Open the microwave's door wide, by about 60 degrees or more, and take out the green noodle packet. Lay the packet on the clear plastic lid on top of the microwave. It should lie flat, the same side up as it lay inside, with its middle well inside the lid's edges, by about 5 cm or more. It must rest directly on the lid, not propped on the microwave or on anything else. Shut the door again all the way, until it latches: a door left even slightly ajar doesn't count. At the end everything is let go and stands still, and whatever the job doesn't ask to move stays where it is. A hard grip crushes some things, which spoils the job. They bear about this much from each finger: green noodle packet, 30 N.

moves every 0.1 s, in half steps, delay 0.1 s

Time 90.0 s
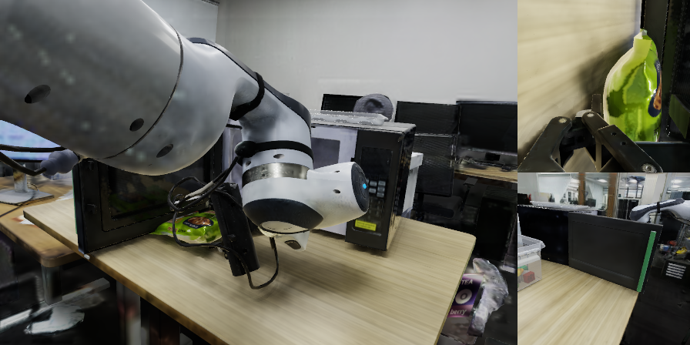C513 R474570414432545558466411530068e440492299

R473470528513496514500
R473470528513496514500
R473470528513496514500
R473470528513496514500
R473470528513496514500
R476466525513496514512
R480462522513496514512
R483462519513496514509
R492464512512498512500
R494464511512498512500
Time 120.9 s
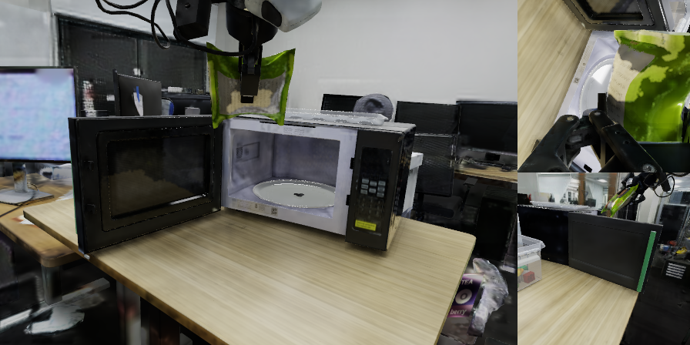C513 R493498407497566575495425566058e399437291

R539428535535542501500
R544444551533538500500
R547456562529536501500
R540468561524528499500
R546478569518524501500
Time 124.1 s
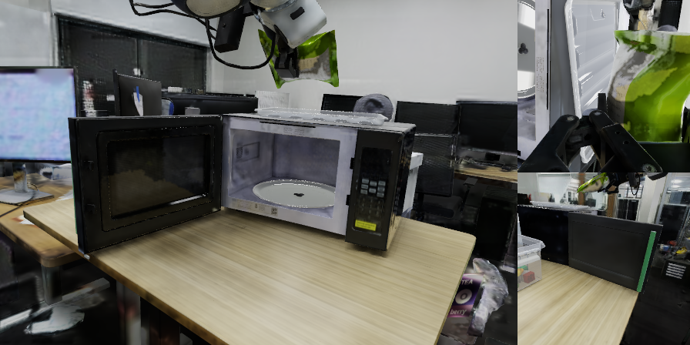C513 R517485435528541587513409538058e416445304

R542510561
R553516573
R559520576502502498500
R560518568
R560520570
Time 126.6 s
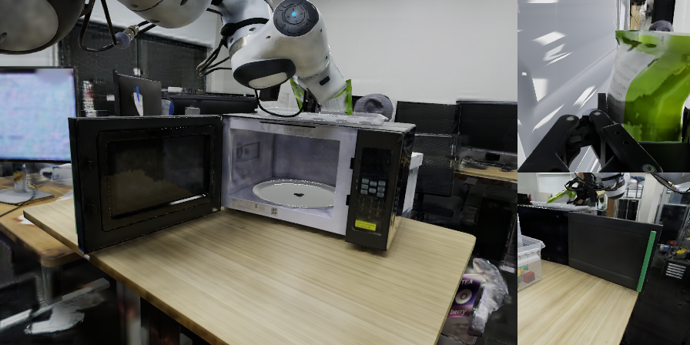C513 R537503473530536589514407533058e434471340

R511496494
R509496494
R507496497
R504496497
hold
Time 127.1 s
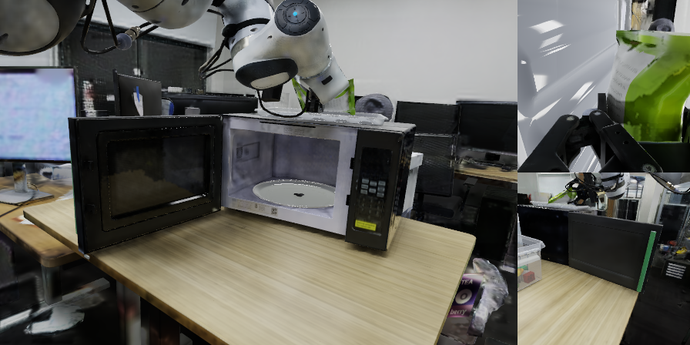C513 R538503472531536588513407534058e434472340

R496496501
R496496503
R496496503
R496496501
hold
hold
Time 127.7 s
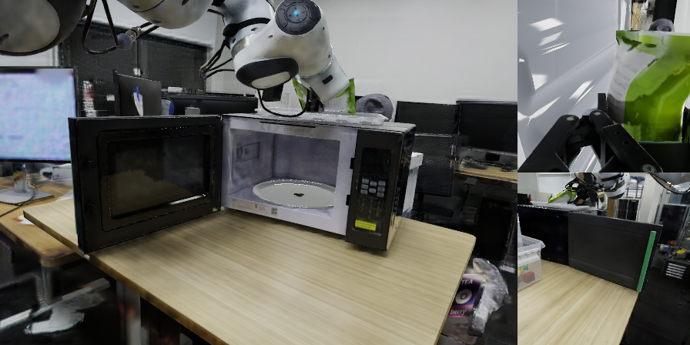C513 R538503473531536588512407534058e434472341

hold
R498500498500500500516
R498502498500500500516
R498502498500500500513
R498504498
R494506491494500501500
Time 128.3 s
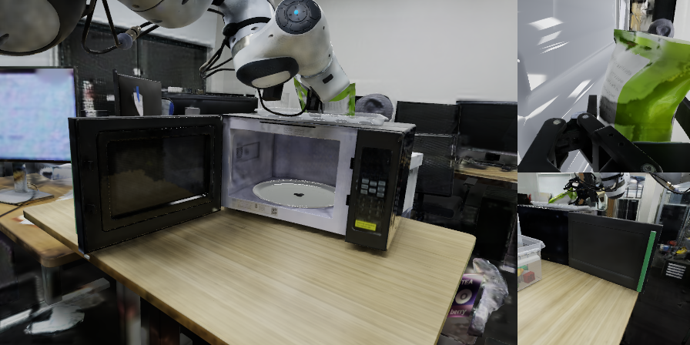C513 R539502473531536588512407534074e434471341

R492506481489500504500
R488504470485500505500
R484502460481500506500
R479500455481500506500
R474500450481502508500
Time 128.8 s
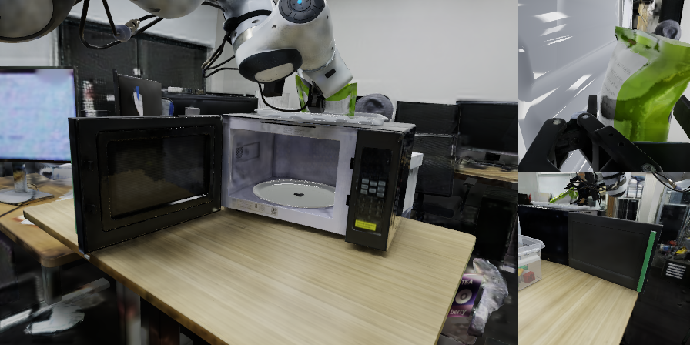C513 R539501470530540587513408538074e433468340

R470502439485502507500
R468504427487502507500
R463502413487502507500
R455498405487500507500
R446490400483500509500
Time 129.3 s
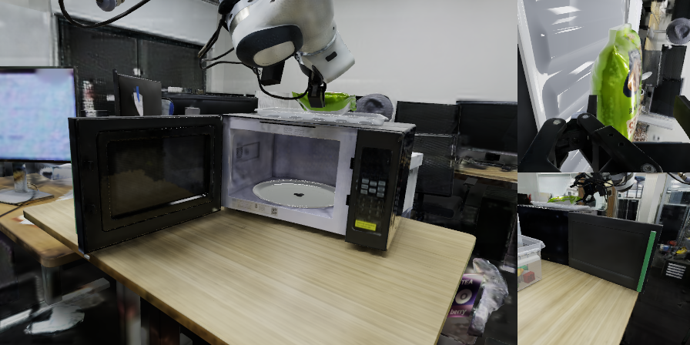C513 R537498461530546584514411544074e429460334

R443488403481500510500
R445490413483500509500
R447494425483500509500
R453500436484502511500
R459504447486502511500
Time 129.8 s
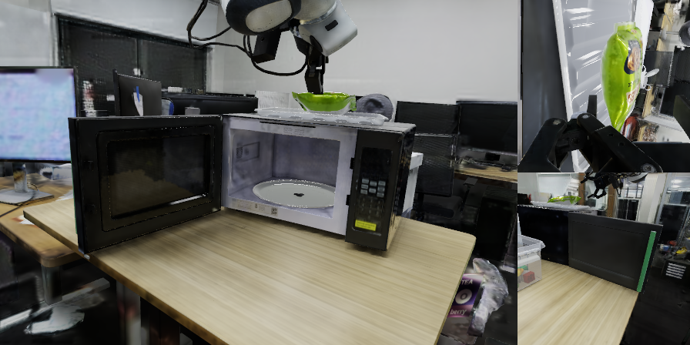C513 R532492447528553580515415550074e422450326

R463506454487502509500
R468508459489502508500
R470510463491502508500
R473512466491502508500
R476512468493502507500
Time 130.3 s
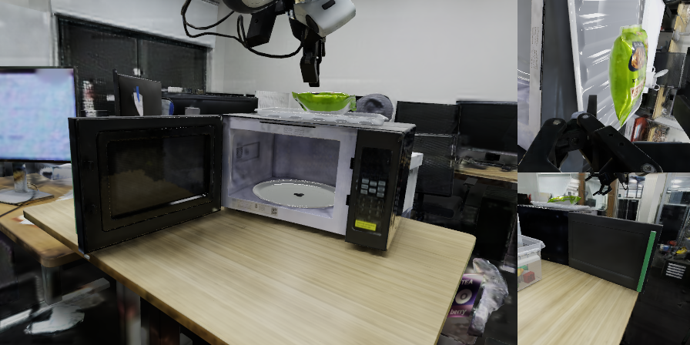C513 R529489442527558577517418555074e417444324

R476512470493502507500
R478512472493502507500
R479514476495502507500
R482516481497502505500
R482520483497502505500
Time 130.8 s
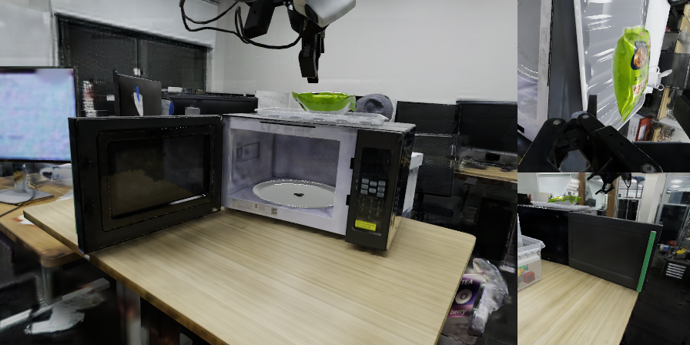C513 R528487439527560575518420557074e415442323

R483520485497502505500
R483520487499502506500
R485520487499502504500
R488516488
R490510492
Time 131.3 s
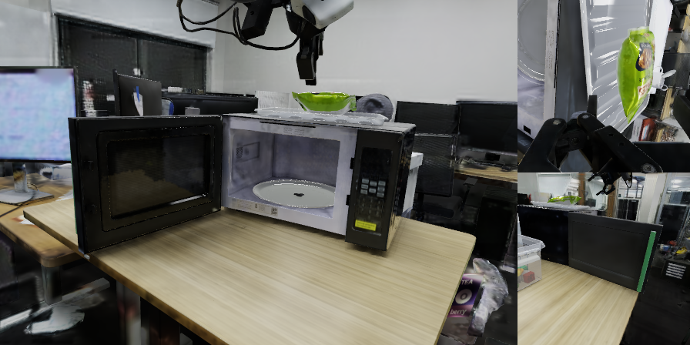C513 R527489438526561575520421558074e414442323

R495502497
hold
R502496502
R503498504
R505498503
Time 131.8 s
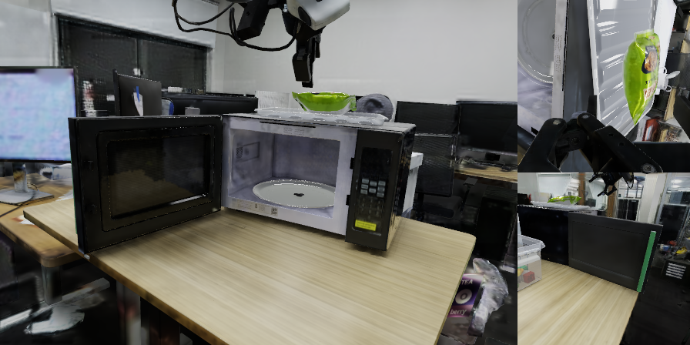C513 R525490437526562574520421558074e413441322

R504500501
R504500501
R502500502
hold
hold
hold
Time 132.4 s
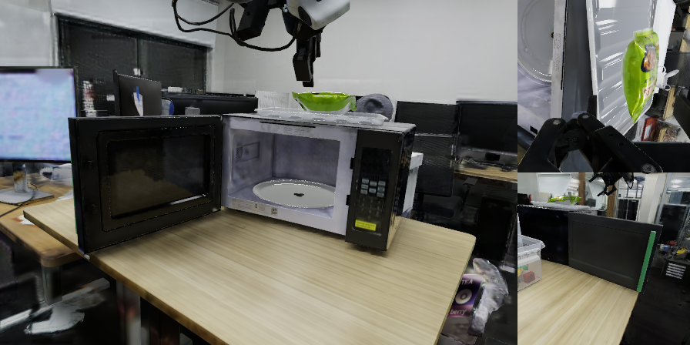C513 R526490437526562574520421558074e413441322

hold
hold
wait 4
R475504488501506504460
R448506475500510508460
R425510459498514509460
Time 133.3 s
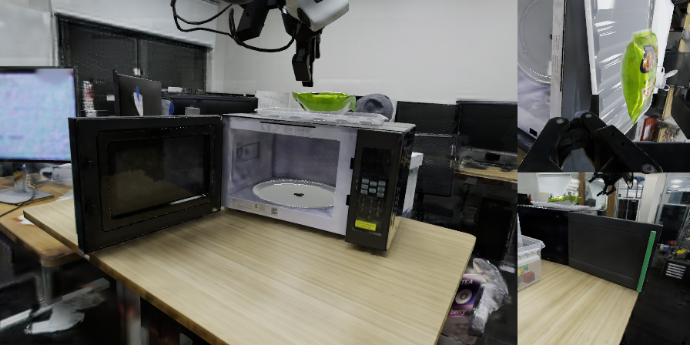C513 R525490437526560575521420557065e412440322

R429510457493514507460
R421516448487514507460
R414520447485516507460
R407524442483518507469
R425526447483516505479
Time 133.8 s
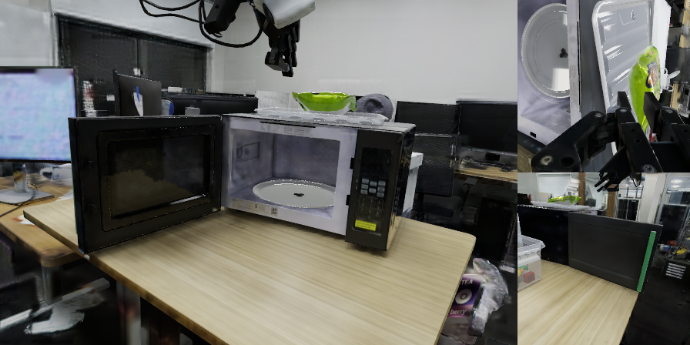C513 R512489433527560575529420553016e400432319

R438524451480514504489e387458548
R447534457479512506500e411472537
R439536459481512508500
R452534464486510511500
R442532462486512511500
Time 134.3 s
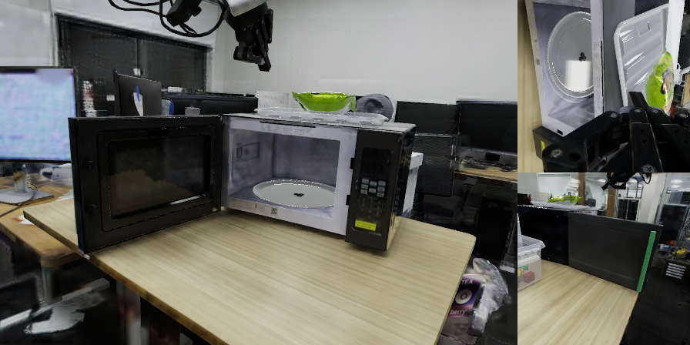C513 R500490427531565569534425556000e384426322

R451520469492510510500
R433516468492512510500
R418514467492512512500
R405516463490512512500
R418514467492510512500
